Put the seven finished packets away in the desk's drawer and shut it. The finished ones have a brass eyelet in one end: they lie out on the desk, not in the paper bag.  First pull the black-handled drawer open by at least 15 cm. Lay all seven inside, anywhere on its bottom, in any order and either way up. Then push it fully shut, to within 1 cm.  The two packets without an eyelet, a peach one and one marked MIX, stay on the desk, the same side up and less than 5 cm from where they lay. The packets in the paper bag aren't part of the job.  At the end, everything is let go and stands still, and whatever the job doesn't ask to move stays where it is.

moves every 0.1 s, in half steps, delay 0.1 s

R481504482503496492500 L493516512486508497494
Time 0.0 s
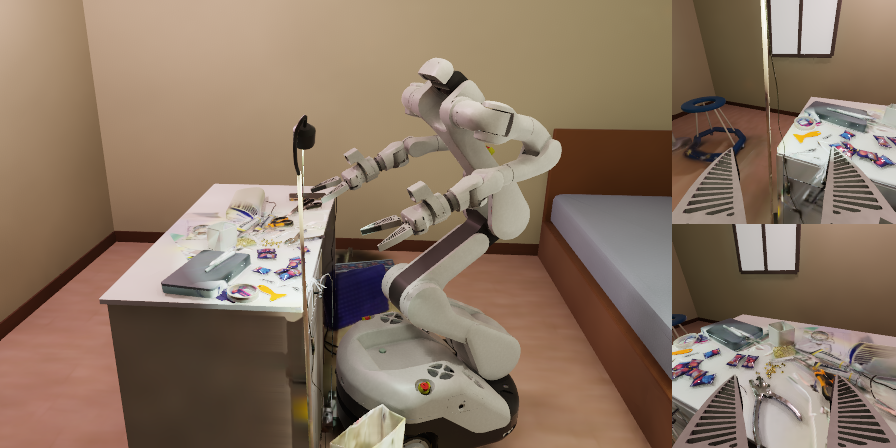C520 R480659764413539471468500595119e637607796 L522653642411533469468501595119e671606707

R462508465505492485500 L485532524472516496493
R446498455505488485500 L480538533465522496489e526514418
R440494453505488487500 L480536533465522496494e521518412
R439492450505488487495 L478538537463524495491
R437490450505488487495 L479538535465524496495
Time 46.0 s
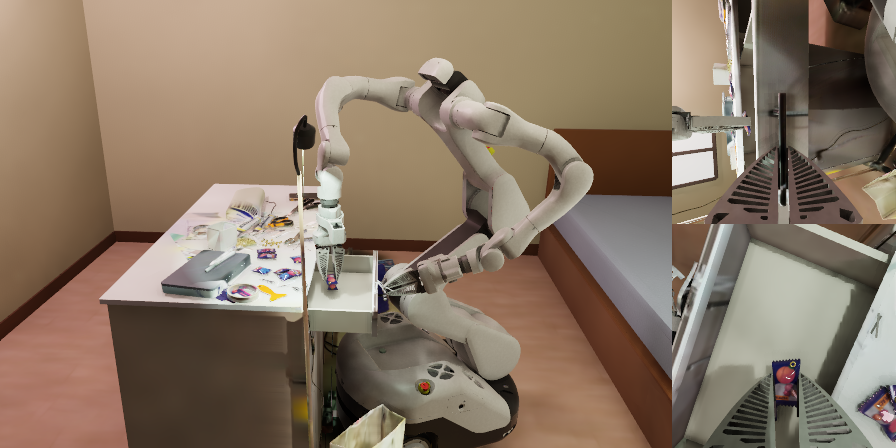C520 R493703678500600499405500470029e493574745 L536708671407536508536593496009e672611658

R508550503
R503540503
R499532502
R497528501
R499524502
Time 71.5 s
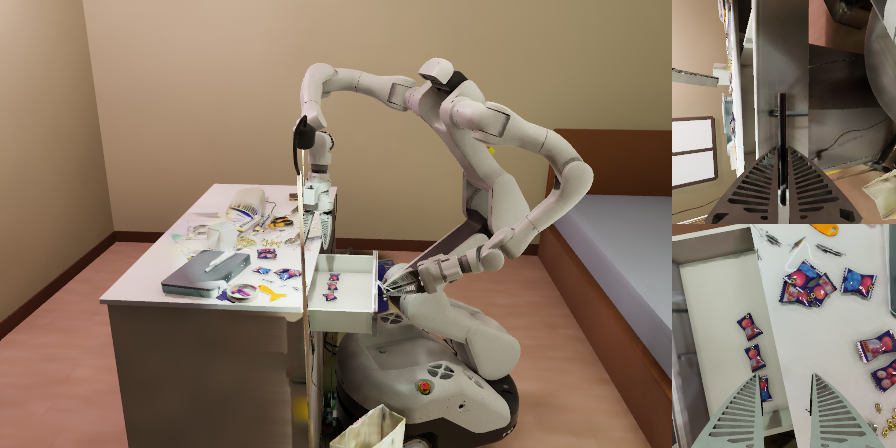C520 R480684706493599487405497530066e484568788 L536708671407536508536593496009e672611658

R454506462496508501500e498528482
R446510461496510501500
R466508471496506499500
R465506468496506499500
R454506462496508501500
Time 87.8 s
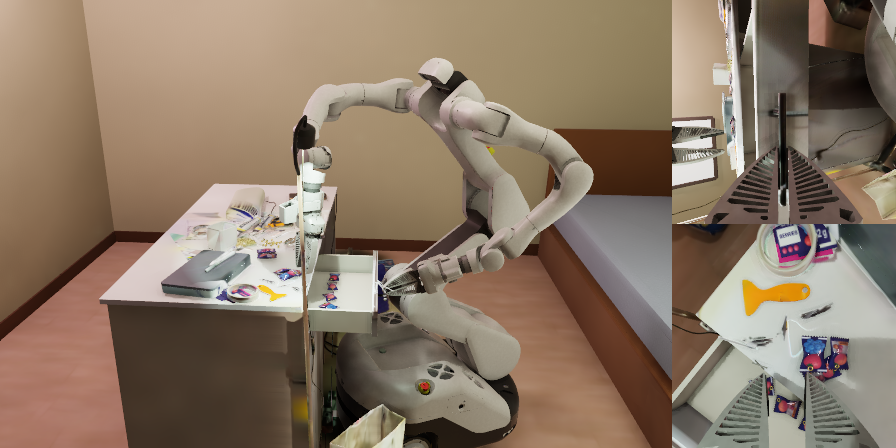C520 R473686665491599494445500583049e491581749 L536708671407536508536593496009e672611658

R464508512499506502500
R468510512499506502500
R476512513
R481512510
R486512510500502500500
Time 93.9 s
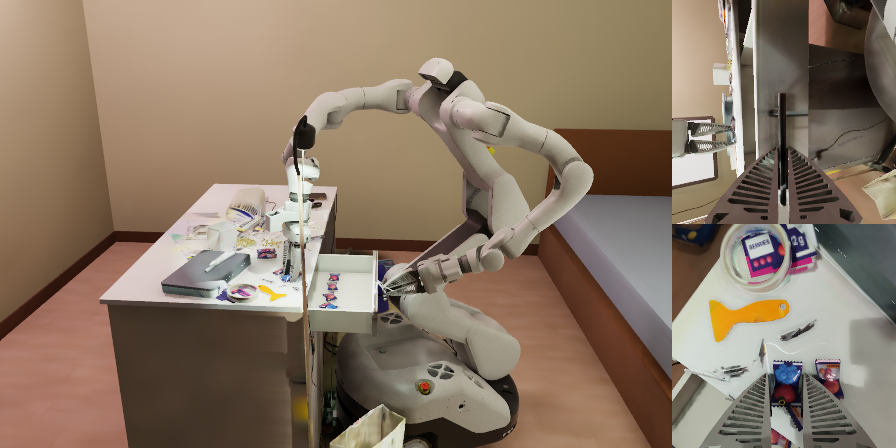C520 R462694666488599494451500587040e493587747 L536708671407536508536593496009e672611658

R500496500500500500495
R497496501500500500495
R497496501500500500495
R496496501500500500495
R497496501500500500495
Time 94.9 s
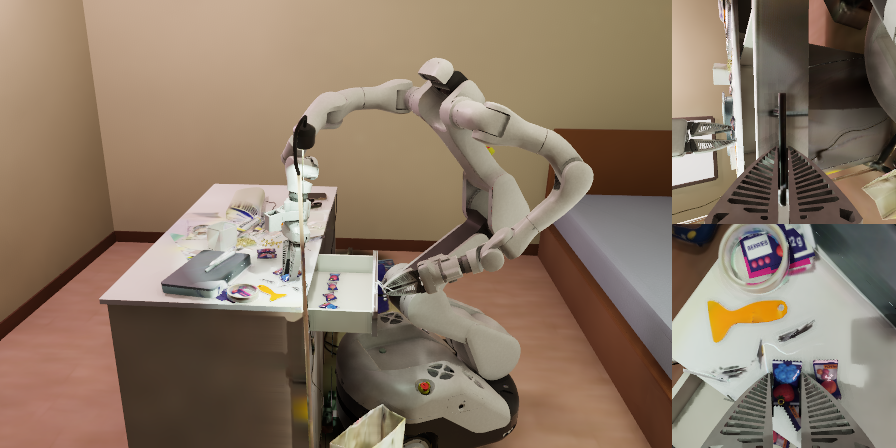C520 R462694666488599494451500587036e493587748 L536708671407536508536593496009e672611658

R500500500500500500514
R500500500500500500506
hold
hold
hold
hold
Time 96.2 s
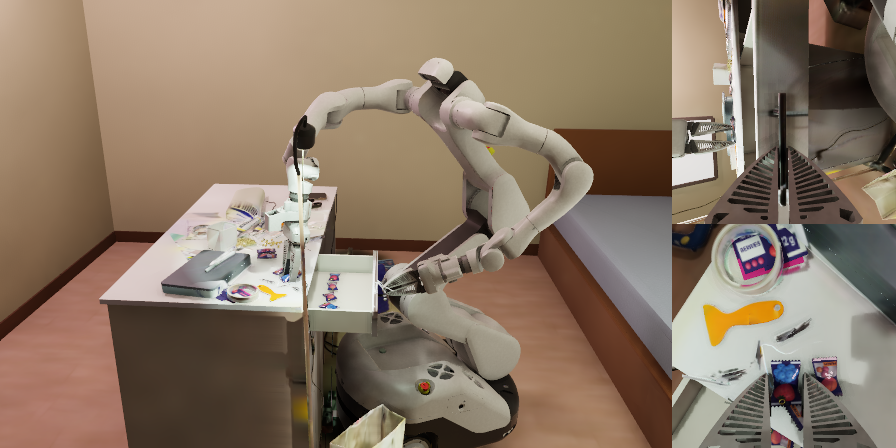C520 R462694666488599494456499590042e493587748 L536708671407536508536593496009e672611658

R504502499
R504502499
hold
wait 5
R500500500500500500495
R500500500500500500495
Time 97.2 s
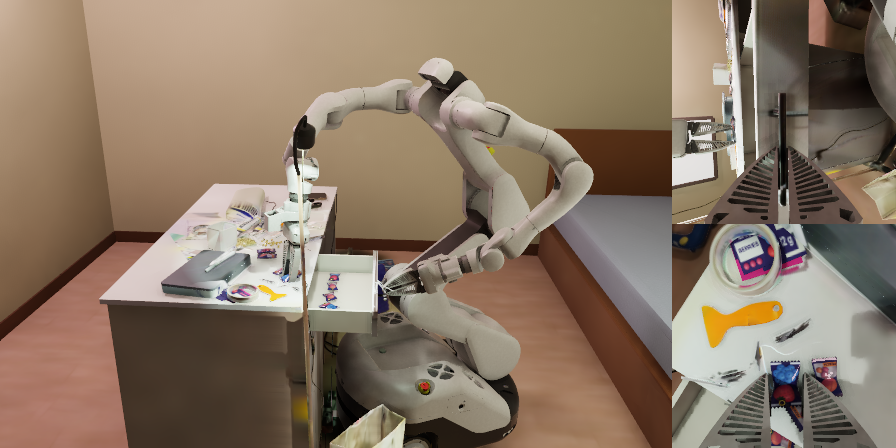C520 R462694666488599495456500590041e493588748 L536708671407536508536593496009e672611658

R500500500500500500495
R500500500500500500495
R500500500500500500495
R500500500500500500495
R500500500500500500495
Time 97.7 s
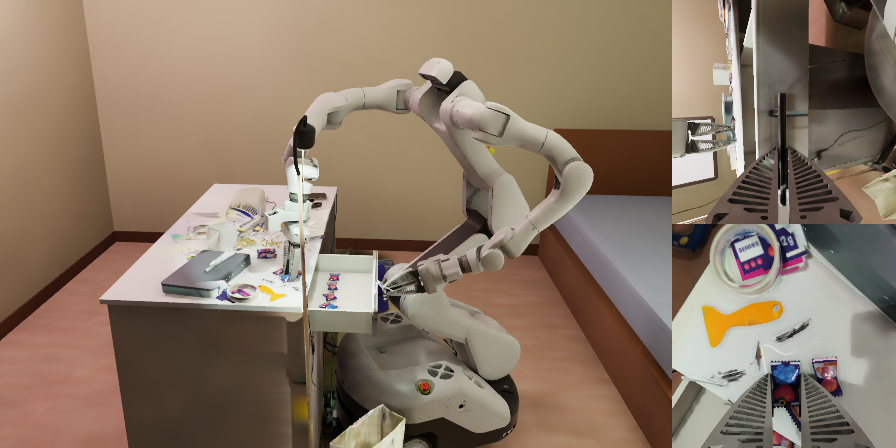C520 R462694666488599495456500590036e493588748 L536708671407536508536593496009e672611658

R500500500500500500495
R500500500500500500508
hold
hold
hold
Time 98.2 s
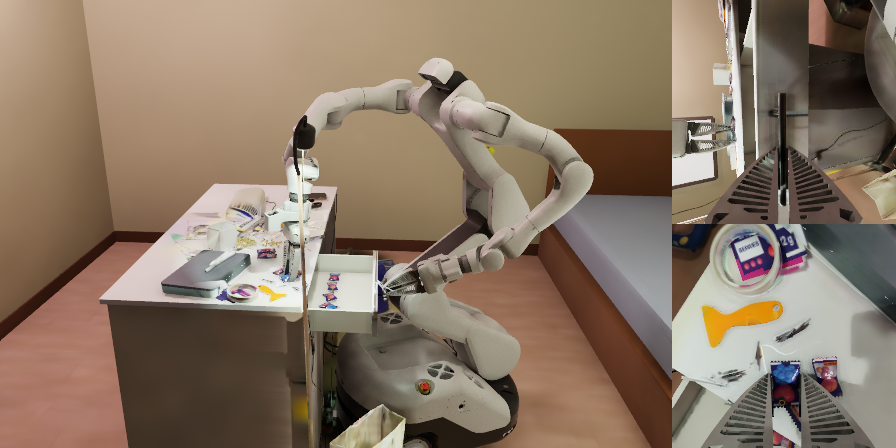C520 R462694666488599495456500590036e493588748 L536708671407536508536593496009e672611658

R500498500
R500496500
R500492500
R498488499
R496490499
R494492498
R494494500
R494494500
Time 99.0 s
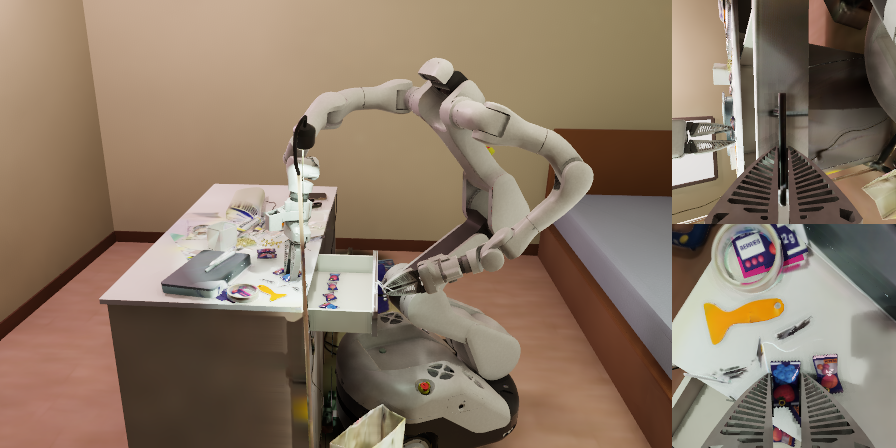C520 R463693666488599495456500590036e493587748 L536708671407536508536593496009e672611658

R494494498
R494494498
R496496499
R498496499
hold
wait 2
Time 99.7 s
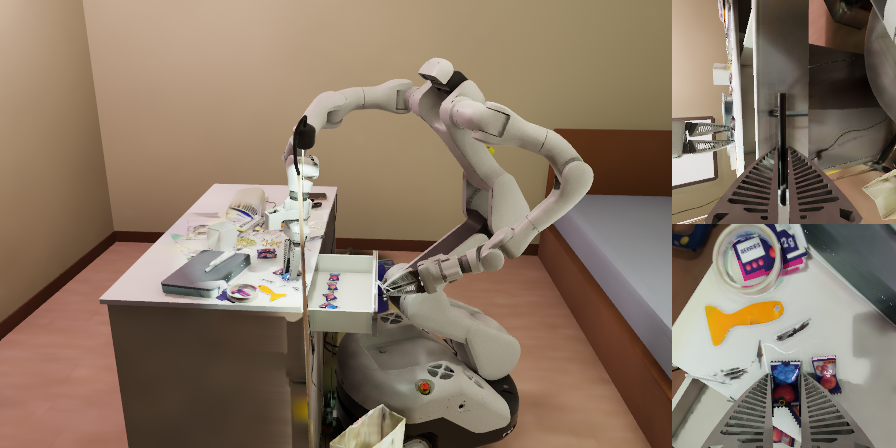C520 R462693666488599495456500590036e493586748 L536708671407536508536593496009e672611658

R498484499
R497468501
R497452501
R497444501
R498462499
R497486501
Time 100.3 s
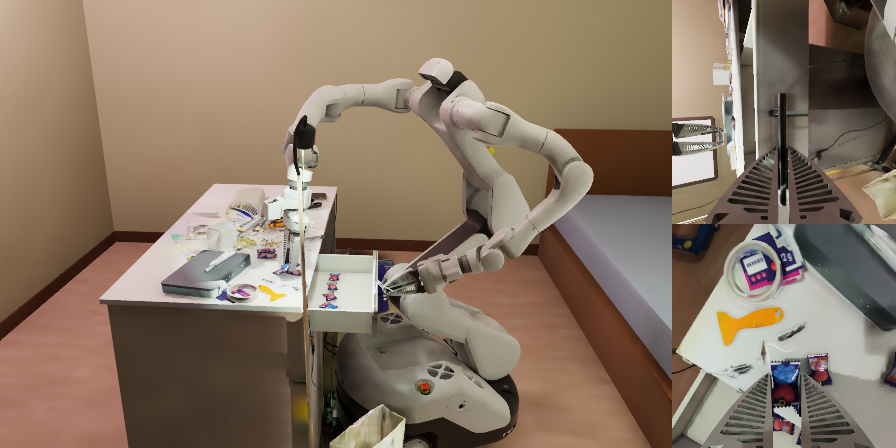C520 R462684666488599495457500590036e491582749 L536708671407536508536593496009e672611658

hold
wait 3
R532502501500496500500
R561502503503492499500
R571502504503490499500
R550500503501494498500
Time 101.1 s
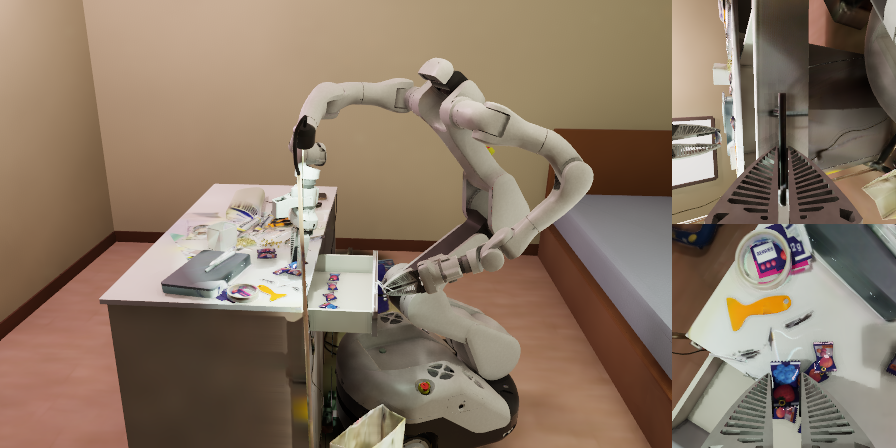C520 R470683666489599495453499588036e490580751 L536708671407536508536593496009e672611658

R550500503501494498500
R561502503501492498500
R574502501501490498500
R551500499
R551500499500494500500
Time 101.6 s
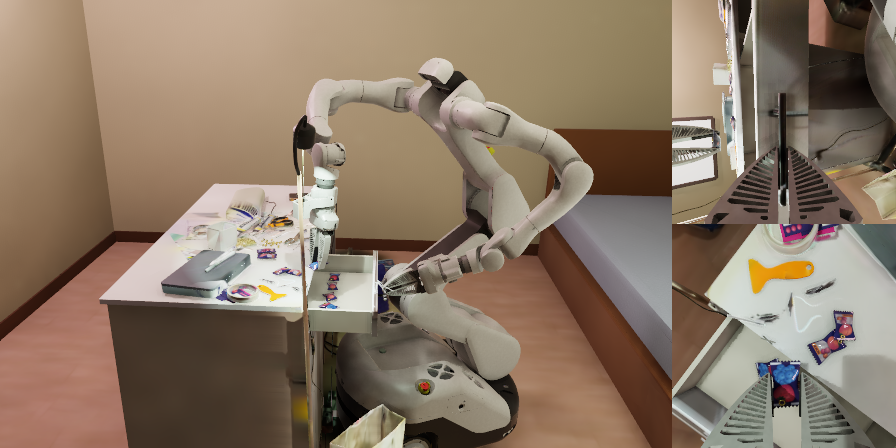C520 R485684667491599495447499585036e489577752 L536708671407536508536593496009e672611658

R563500502501492498500
R575502504503492499500
R552502502502494501500
R548520503503492499500
R552536504503492499500
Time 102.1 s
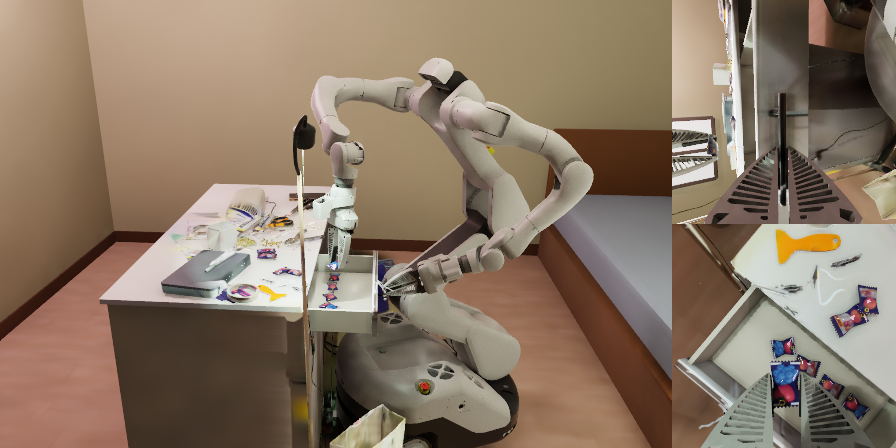C520 R500683667492600495442500581036e490575751 L536708671407536508536593496009e672611658

R554540505503492499500
R539556504501492496500
R525572503501494496500
R519582505503494499500
R518558502
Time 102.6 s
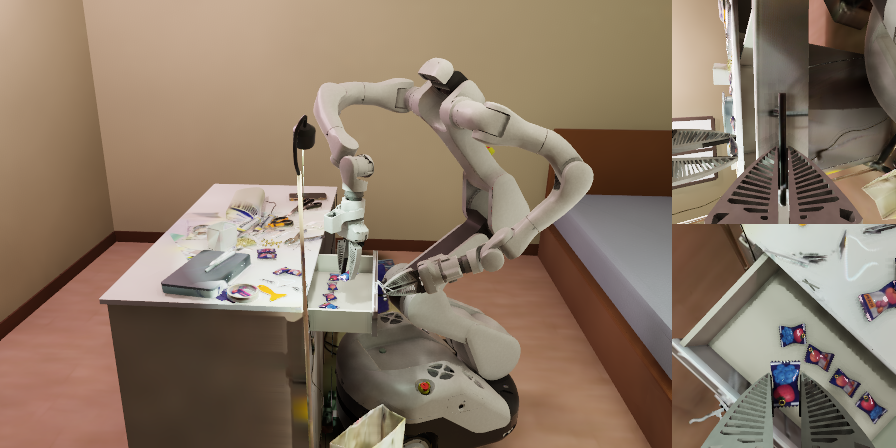C520 R507695668494600496437499578036e492581748 L536708671407536508536593496009e672611658

R515556501
R506558500
R508560503
R508550501
R506542500
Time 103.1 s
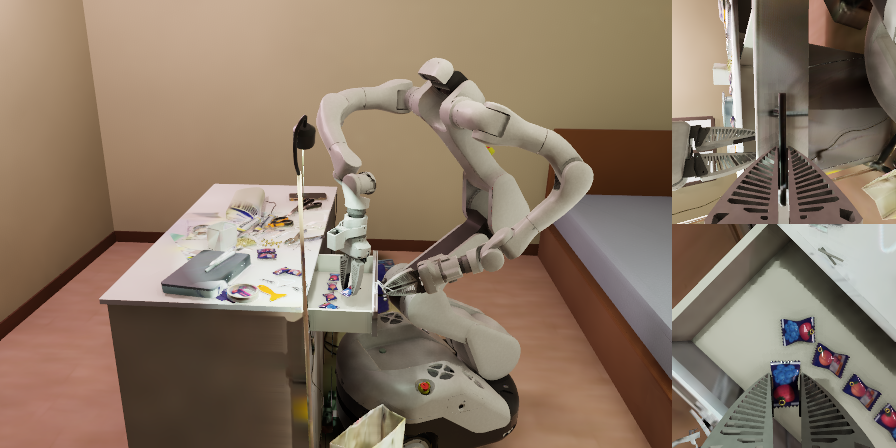C520 R509708668494600496436499577036e494588746 L536708671407536508536593496009e672611658

R504528501
R504524501
R504524501
R504524501
R504522501
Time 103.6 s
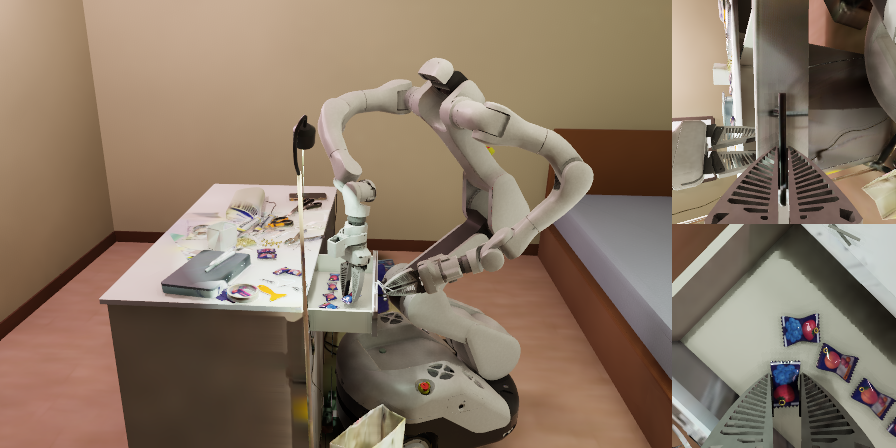C520 R509713668494600496436499577036e495592745 L536708671407536508536593496009e672611658

R502516501
R504512501501498498514
R502512501501498498512
R503504503500498500508
R503498503
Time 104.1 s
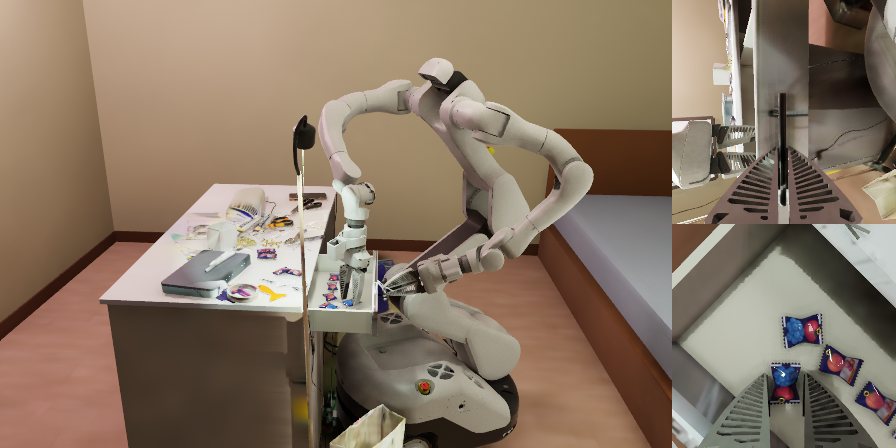C520 R510715667495600496436499576045e496593745 L536708671407536508536593496009e672611658

R501498503
R496498501
hold
R496502501
R496502501
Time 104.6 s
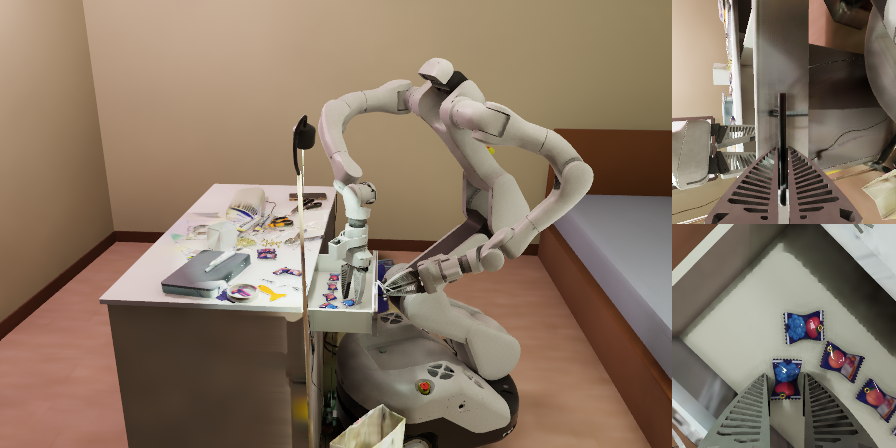C520 R510714668495600496435499576046e495592746 L536708671407536508536593496009e672611658

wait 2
R496456501
R495410502500502500500
R489380496498504499500
R479378499499506502500
R460400505499506502496
R444420507499506502500
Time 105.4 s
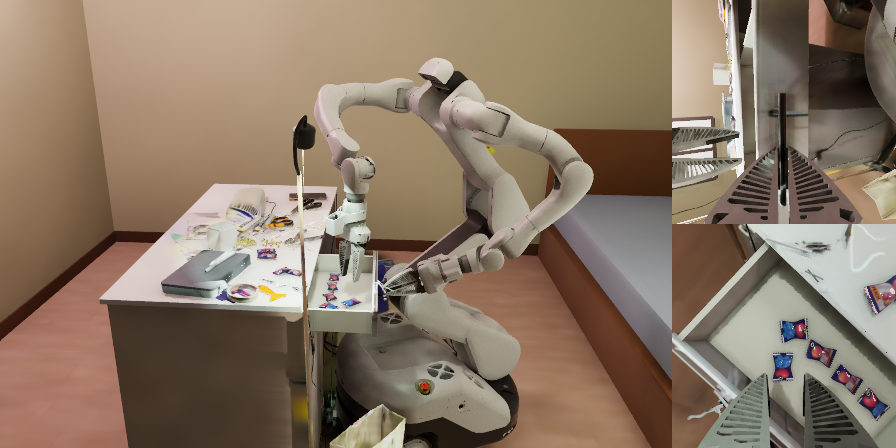C520 R508693668495600497438499578046e491580749 L536708671407536508536593496009e672611658

R432458512499506502500
R428484510498506499500
R425500513498506499500
R449504511
R454506511500504500500
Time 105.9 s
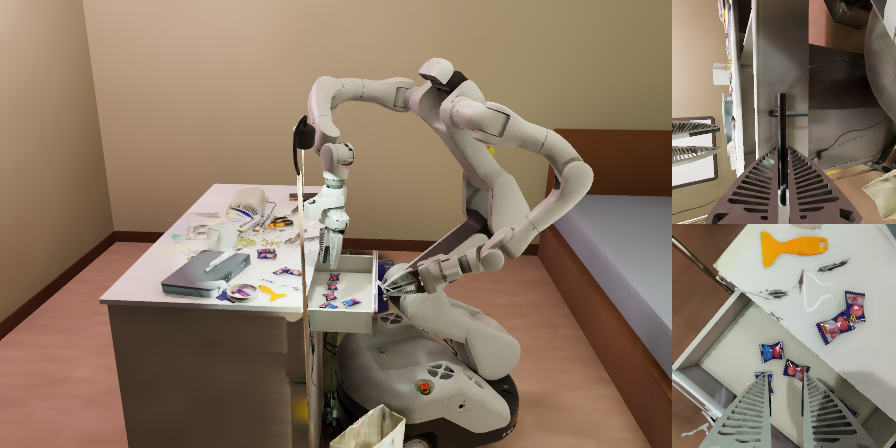C520 R491685671493600496442499581042e488575754 L536708671407536508536593496009e672611658

R442506513500504500500e499496504
R428510516500506500500e498500506
R450502508
R450502508500504500500
R440508512501504498500
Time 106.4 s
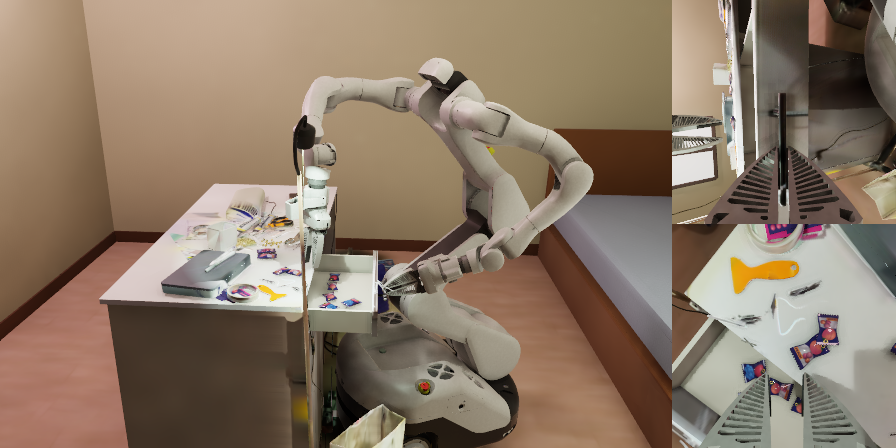C520 R477685673492600496445499584042e488575756 L536708671407536508536593496009e672611658

R434512517501504498500
R457512512
R467510509501502498500
R469510508
R471510509500502500500
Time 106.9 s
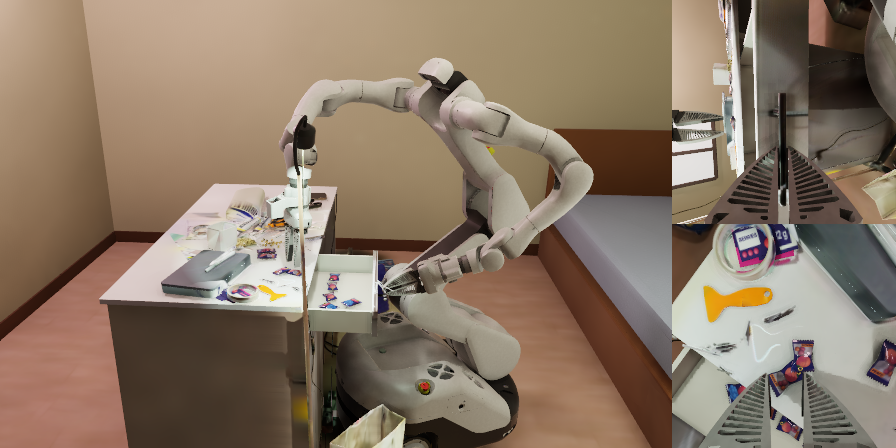C520 R463686676492600496448499585042e488578755 L536708671407536508536593496009e672611658

R478510507
R483510505501502498500
R488510504
R494508504
R497508503
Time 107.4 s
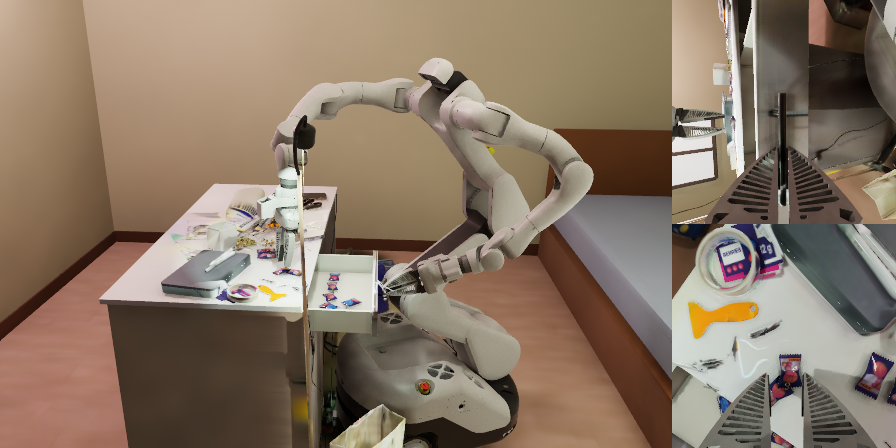C520 R457686677492600496450499587042e489580754 L536708671407536508536593496009e672611658

R497508503
R497508503
R494508504501500498500
R499508504
R504508501
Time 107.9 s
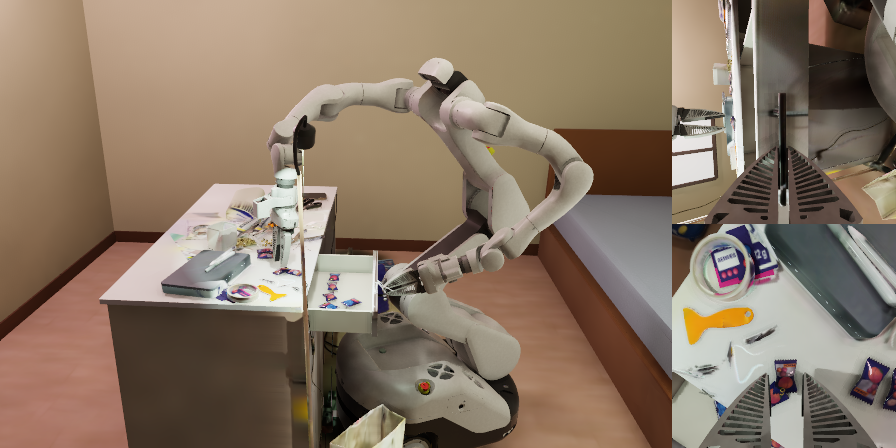C520 R454686677492600496450499587042e490582753 L536708671407536508536593496009e672611658

R506508500
R508508501
R508508503
R506506502
R504504501
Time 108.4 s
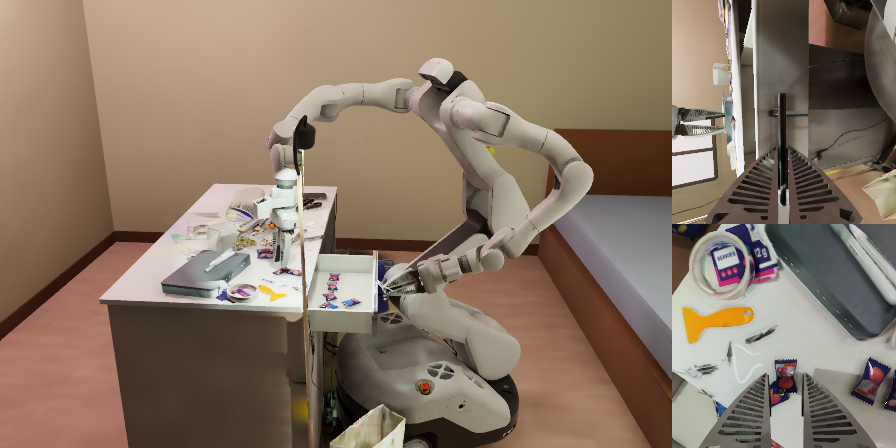C520 R455687677493600496450499587042e490582752 L536708671407536508536593496009e672611658

R502502501
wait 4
R500512500498502499500
R501520498496504499500
R500520500
R499516502
